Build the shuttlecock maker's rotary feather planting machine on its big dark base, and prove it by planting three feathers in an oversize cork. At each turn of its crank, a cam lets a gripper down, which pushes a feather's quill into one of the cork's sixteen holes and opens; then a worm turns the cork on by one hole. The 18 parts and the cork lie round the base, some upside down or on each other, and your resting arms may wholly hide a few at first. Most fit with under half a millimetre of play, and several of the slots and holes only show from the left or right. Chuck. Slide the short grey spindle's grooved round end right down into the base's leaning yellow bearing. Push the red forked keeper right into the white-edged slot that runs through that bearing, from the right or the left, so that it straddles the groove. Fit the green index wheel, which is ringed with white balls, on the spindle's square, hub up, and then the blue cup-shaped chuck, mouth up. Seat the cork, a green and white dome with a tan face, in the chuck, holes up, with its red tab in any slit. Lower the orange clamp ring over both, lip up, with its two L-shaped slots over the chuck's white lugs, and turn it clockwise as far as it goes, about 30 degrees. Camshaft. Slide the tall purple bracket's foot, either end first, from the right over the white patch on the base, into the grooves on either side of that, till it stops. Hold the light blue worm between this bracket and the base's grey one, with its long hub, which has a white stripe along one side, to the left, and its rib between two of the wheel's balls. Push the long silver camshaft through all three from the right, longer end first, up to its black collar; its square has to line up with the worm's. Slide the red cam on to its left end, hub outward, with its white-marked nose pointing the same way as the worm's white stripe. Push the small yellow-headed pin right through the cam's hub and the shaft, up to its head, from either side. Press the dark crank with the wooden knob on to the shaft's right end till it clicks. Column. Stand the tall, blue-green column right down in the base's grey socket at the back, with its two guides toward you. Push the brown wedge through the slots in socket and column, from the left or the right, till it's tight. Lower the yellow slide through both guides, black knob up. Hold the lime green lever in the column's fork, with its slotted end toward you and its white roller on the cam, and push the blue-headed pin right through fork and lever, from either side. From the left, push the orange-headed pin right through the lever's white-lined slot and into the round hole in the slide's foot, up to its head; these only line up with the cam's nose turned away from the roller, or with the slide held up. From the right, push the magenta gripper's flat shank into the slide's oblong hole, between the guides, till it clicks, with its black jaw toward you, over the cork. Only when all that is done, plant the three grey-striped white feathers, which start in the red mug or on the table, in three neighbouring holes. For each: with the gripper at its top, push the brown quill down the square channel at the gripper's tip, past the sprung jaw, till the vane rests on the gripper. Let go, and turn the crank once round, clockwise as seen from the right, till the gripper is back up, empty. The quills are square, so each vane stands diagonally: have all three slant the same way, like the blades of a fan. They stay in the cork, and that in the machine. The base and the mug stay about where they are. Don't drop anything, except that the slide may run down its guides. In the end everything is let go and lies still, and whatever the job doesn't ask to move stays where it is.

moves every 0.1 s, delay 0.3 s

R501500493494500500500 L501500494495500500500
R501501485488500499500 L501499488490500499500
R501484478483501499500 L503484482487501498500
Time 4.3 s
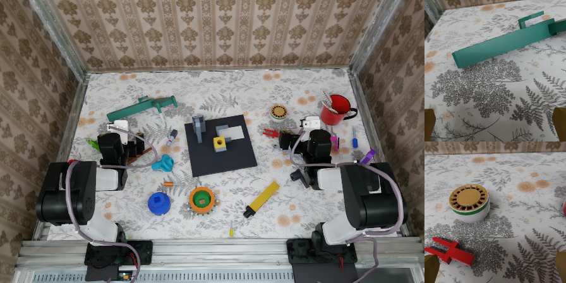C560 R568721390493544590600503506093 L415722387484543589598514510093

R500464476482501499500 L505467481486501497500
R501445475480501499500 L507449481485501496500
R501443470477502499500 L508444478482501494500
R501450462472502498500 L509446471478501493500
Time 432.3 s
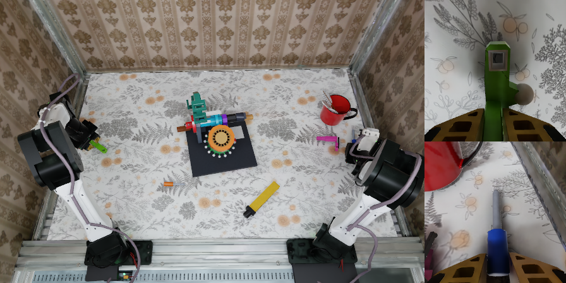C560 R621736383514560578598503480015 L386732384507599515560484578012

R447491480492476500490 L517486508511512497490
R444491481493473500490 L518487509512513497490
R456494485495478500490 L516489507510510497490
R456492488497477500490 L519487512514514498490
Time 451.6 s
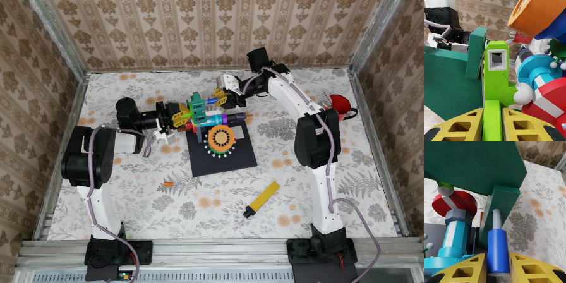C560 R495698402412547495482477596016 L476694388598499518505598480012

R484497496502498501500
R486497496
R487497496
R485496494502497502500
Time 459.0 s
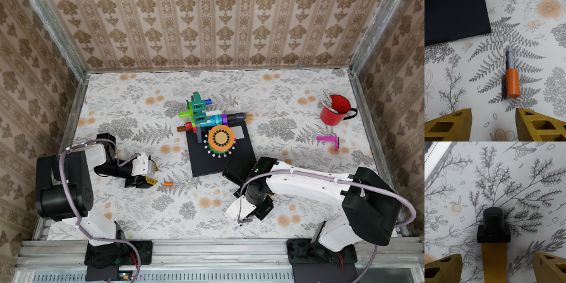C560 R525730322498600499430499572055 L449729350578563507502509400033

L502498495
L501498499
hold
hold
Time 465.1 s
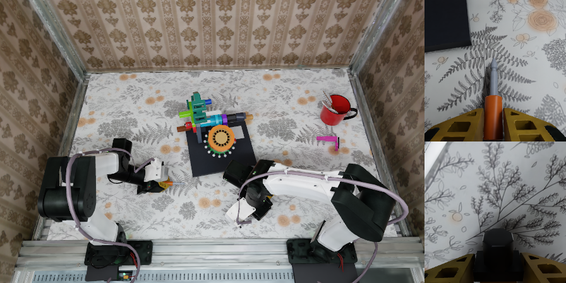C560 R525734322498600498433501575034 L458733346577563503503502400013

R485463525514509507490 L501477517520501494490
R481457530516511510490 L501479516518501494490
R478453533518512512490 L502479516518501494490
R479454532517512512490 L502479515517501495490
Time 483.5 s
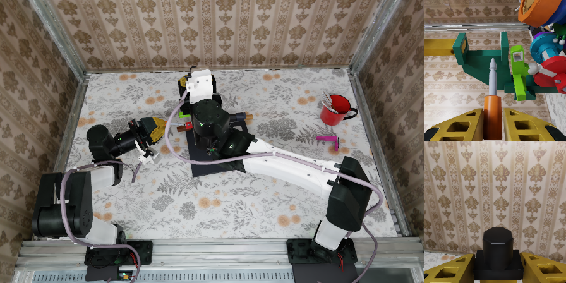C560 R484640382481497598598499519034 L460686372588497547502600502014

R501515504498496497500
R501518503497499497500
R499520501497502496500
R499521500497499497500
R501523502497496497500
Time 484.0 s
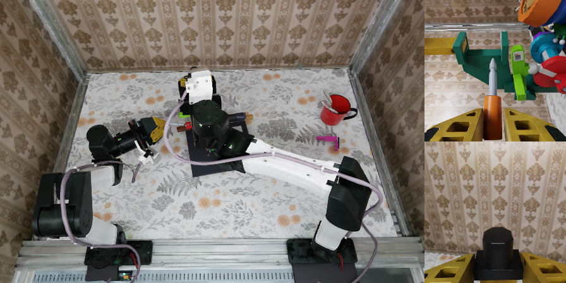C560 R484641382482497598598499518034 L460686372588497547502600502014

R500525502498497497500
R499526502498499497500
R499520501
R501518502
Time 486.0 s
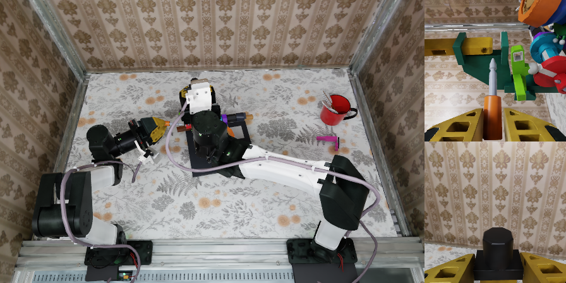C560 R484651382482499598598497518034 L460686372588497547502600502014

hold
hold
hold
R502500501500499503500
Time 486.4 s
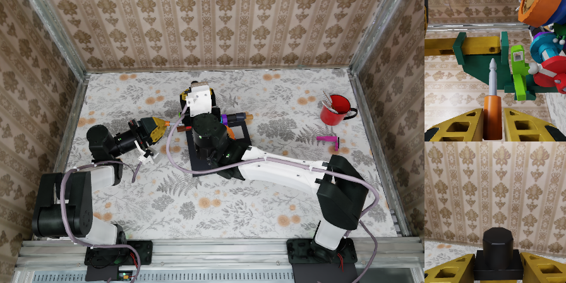C560 R484654382482499598598497518034 L460686372588497547502600502014

R503500501500499505500
R502500500500499505500
R501499500501499504500
R501498500501499503500
R501499499
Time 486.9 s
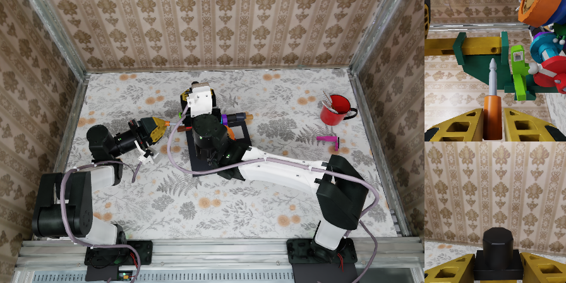C560 R484655382482499598598498518034 L460686372588497547502600502014

R500500500
R500501500
R499502499
R498504498500500501500
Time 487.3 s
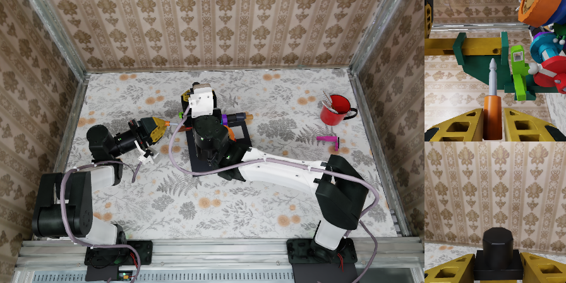C560 R484655382482498598598500518034 L460686372588497547502600502014

R498505499500499500500
R499506501500497500500
R500508501499499500500
R497510499499501500500
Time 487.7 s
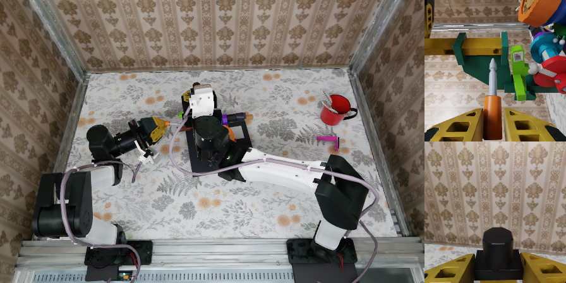C560 R484655382482497598598501518034 L460686372588497547502600502014

R497512500499499500500
R499514501499497500500
R500516501498498499500
R497518499497498499500
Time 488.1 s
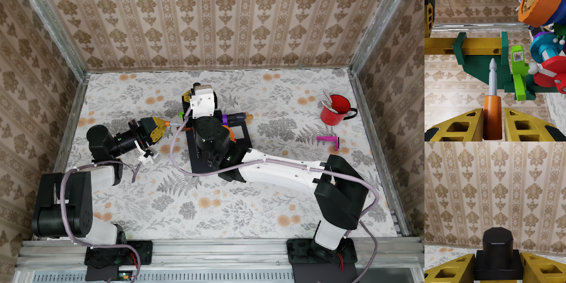C560 R485655382482496598598501518034 L460686372588497547502600502014

R496520500497499498500
R496522500496499498500
R497523501496499498500
R497525501496499498500
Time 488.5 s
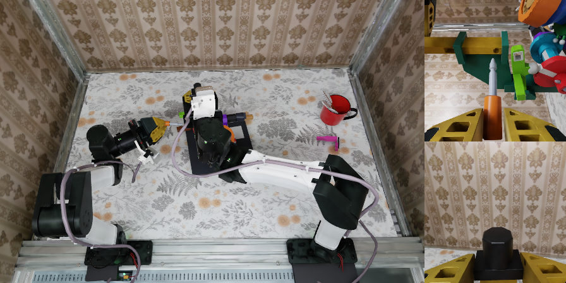C560 R485655382482494598598502518034 L460686372588497547502600502014

R497525501496499498500
R500500500500500500500
hold
hold
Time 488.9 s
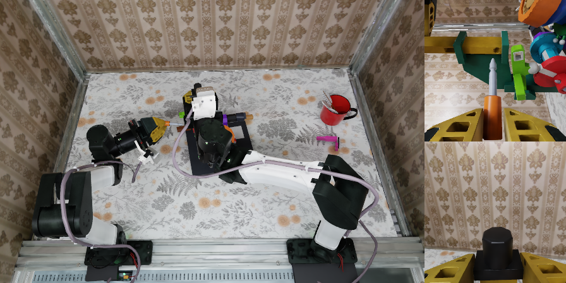C560 R485655382481493598598503519034 L460686372588497547502600502014

hold
R499501501499500498500
R498501501498500497500
R498504501498501496500
R498507501497502495500
R498507502497502495500
R499510503497501495500
R499513504497499494500
R500514504497498494500
R498516502497500494500
R497517500497502494500
R497519501497500494500
R498521503497498494500
R499522503497500494500
R497524500497501494500
R497525501497500494500
R498526502497500495500
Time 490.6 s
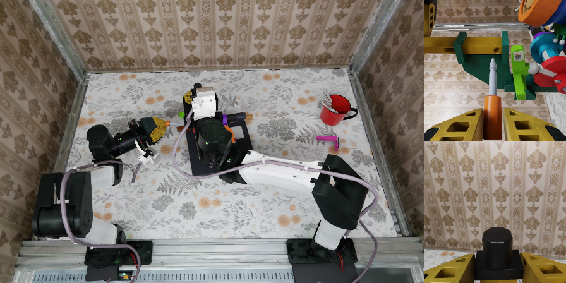C560 R485655382481493598598503519034 L460686372588497547502600502014

R500527503496500495500
R498527502496500495500
R498526502496500496500
R498526502496500496500
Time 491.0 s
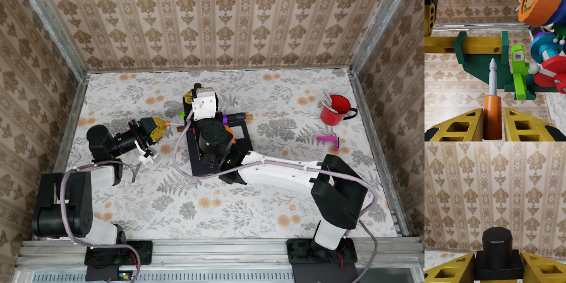C560 R485655382481491598598503519034 L460686372588497547502600502014

R498526502496500496500
R498526502496500495500
R498526502495500495500
R498526502495500495500
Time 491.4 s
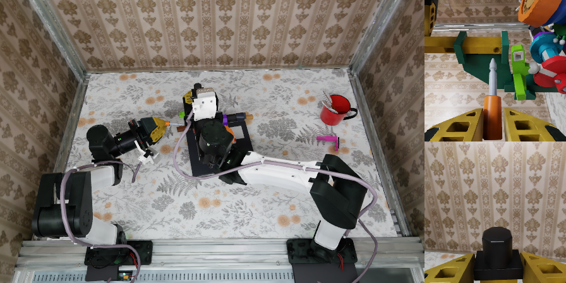C560 R485655381481490598598503519034 L460686372588497547502600502014

R498526502495500495500
R498526502495500495500
R498526502495500495500
R498526502495500495500
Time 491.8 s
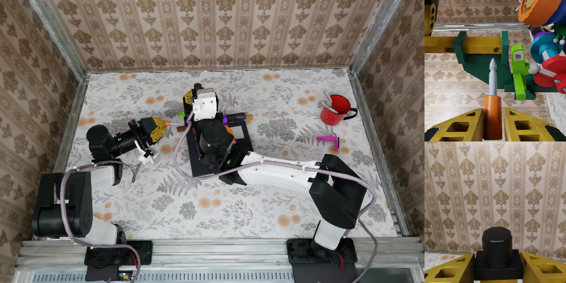C560 R485655381481490598598503519034 L460686372588497547502600502014

R498523501495500495509
R497520501496500494500
R497517501496500494500
R497514501497501494500
R497511501497501494500
R497508501497501494500
R497505502498501494500
R497503502498502494500
R497506502498502493500
R497509502497502492500
R498511503497502492500
R498513504497501492500
R498515504497500492500
R498517503497499492500
R496519501497500492500
R496520500497501492500
R497522501497500493500
R499523503497500493500
R500524503497500494500
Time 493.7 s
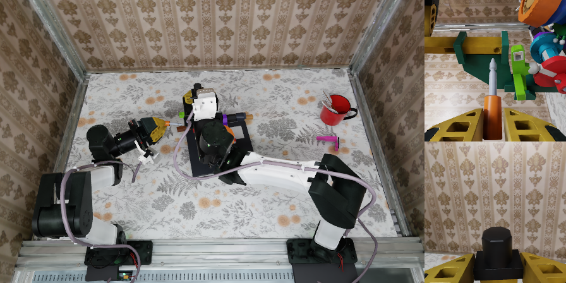C560 R485655382481490598598504519034 L460686372588497547502600502014

R499524502496500494500
R499524501496501494500
R499524501496501494500
R499524501496501494500
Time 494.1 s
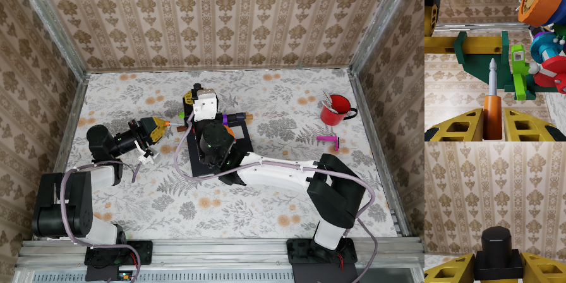C560 R485655382481488597598505520034 L460686372588497547502600502014

R500524502496501494500
R500524502496501493500
R500524502496501493500
R499524501495501493500
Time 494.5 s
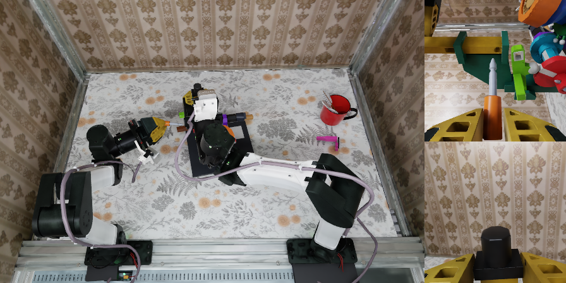C560 R485655382481487597598506520034 L460686372588497547502600502014

R499524501495501492500
R499524502495501492500
R500524502495501492500
R500524502495501492500
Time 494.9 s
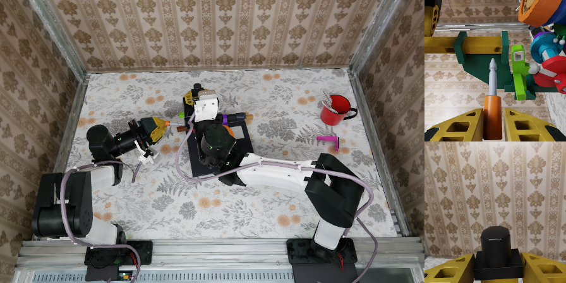C560 R485655381481486597598507520034 L460686372588497547502600502014

R499524501495501492500
R498524502495501491500
R496524504495500490500
R494524505495500490500
R492524505495500489500
R491524504495500489500
R491519501496500490500
R496512502497500493500
R499512504497500494500
R500512505497500494500
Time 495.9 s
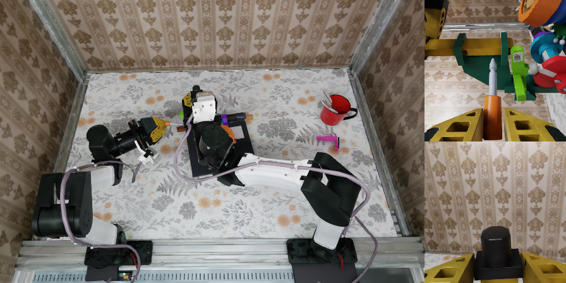C560 R484658382481488597598505520034 L460686372588497547502600502014

R497512502497500493500
R494512500497500493500
R496511499497500493500
R498511499497500494500
R501510501497500495500
R503510502497501495500
R502510501497500495500
R501509500497500495500
R501507500497500495500
R500503500498500496500
R500503500498500496500
R501502500499500496500
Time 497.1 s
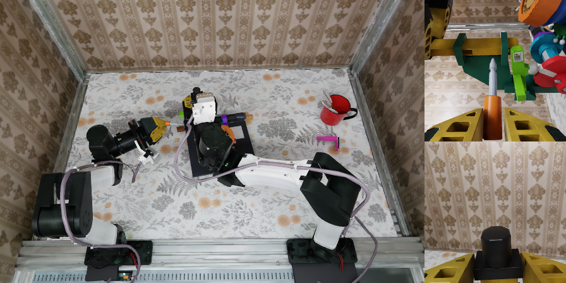C560 R484660382480490598598504520034 L460686372588497547502600502014

R501502500499500496500
R501501500499500497500
R501501500499500497500
hold
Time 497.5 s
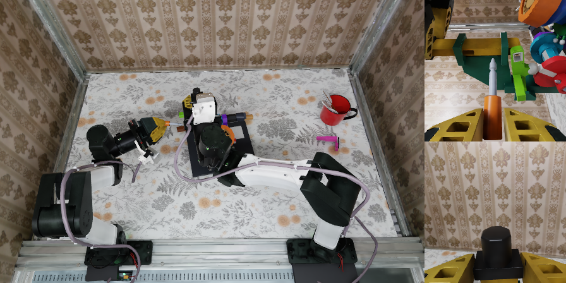C560 R484661382480490598598504520034 L460686372588497547502600502014

hold
R501497499
R501495499
R501494499
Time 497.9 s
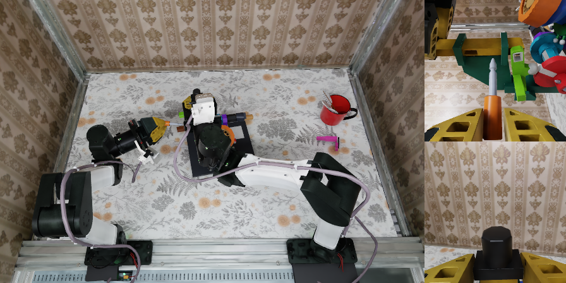C560 R484662382480493598598501520034 L460686372588497547502600502014

R501493499
R501493499
R501493499 L497501500501495500500
R501493499 L494501501502491500500
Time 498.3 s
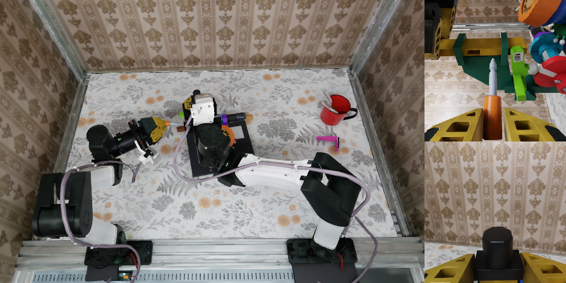C560 R484663382480494598598500520034 L460686372588497547502600502014

R501493499 L493505501502486500500
R501493499 L493509503502482500500
R501494499 L494513506501478500500
R500494499 L493515510501475500500
R500494499 L496514510501477500500
R500495499 L498511510502479500500
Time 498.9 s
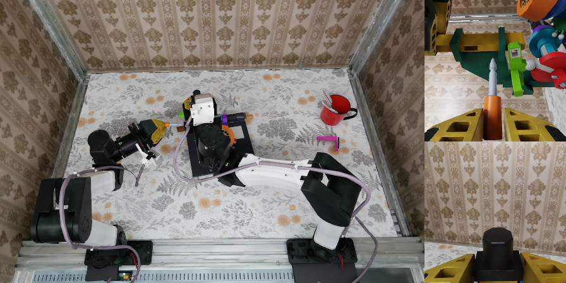C560 R484663382480494598598499520034 L460687372584498555502600502014

R500495499 L497506508502484500500
R500495499 L498504507502488500500
R500495499 L498504505502492500500
R501495500 L502504502501495500500
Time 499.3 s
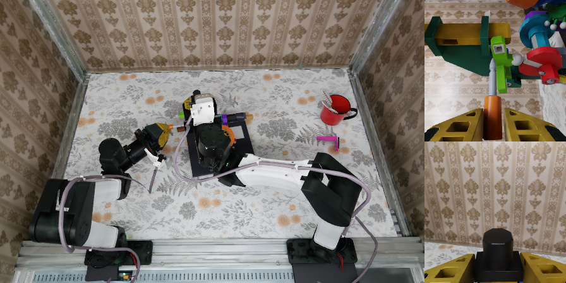C560 R484663382480494598598499520034 L462692373574499567501600500014

R501495500 L503504501501497500500
R501495500 L504506501500498500500
R500495500 L505506501500499500500
R500495500 L503505502
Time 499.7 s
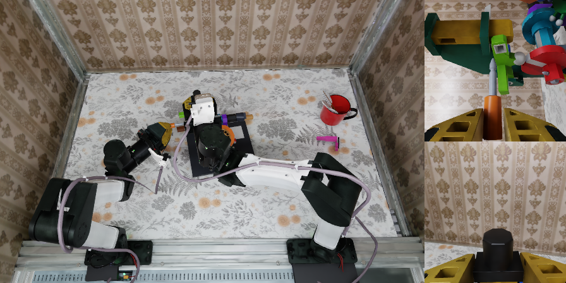C560 R484663382480494598598499520034 L464691374571498571501600501014

R501496500 L500503502
R501496500 L498502503501497500500
R500496500 L497502503501497500500
R500497500 L497502503501497500500
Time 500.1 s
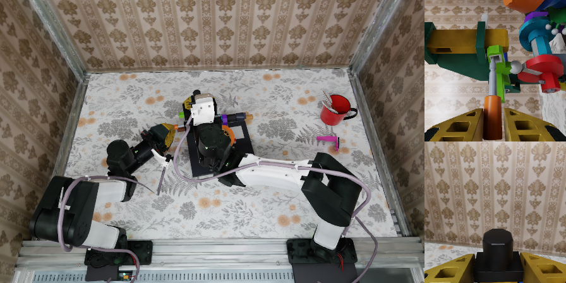C560 R484662382480493598598500520034 L466692373572499570501600500014

R500497500 L498502503
R500498500 L498502503
R500498500 L499501501
hold
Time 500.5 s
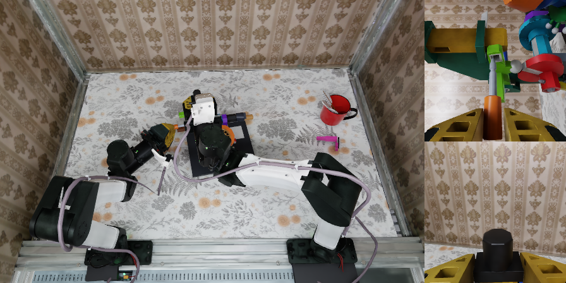C560 R484662382480493598598500520034 L466693373571499570501600500014

hold
hold
L500502499
L500502499
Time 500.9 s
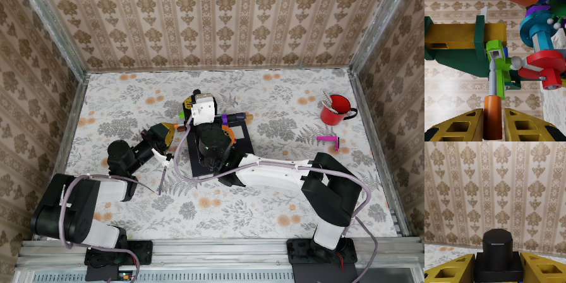C560 R484662382480493598598501520034 L465693374570499572501600501014

L500502499
L500502499
hold
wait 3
L502501500
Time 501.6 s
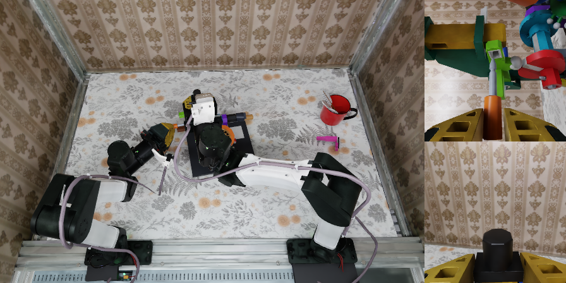C560 R484662382480492598598501520034 L465693374570499572501600501014

L503500500
L504500500
L503501501
L502500502
L502500503500500500500
L502500503
L502500503
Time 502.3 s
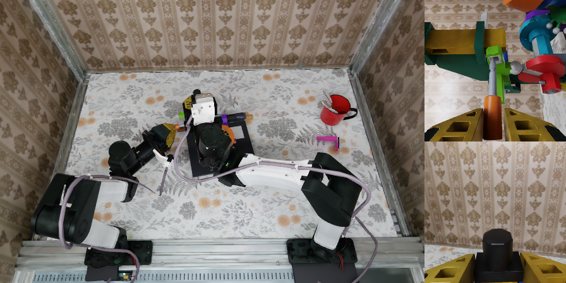C560 R484662382480492598598501520034 L467693373571499571501600501014

L502498503
L502497503
L501497503
L501497503
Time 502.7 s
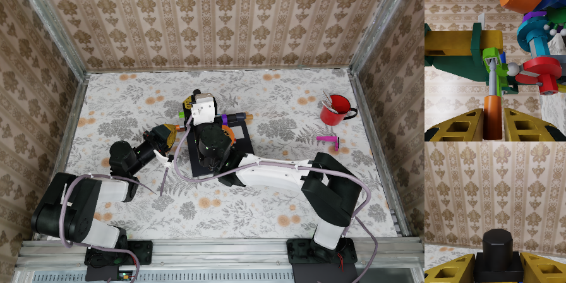C560 R484662382480492598598501520034 L467694373571499571501600500014

L500497503
L500497503
L500497502
L500497502
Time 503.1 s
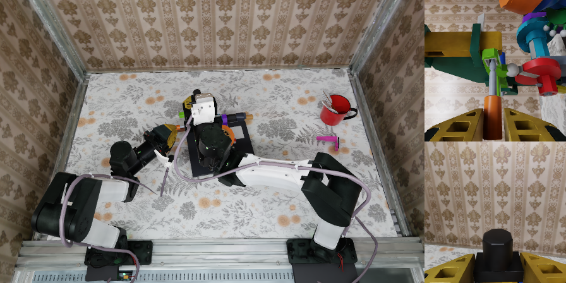C560 R484662382480492598598501520034 L467694373571499571501600500014

L500497502
L500497502
L500498501
hold
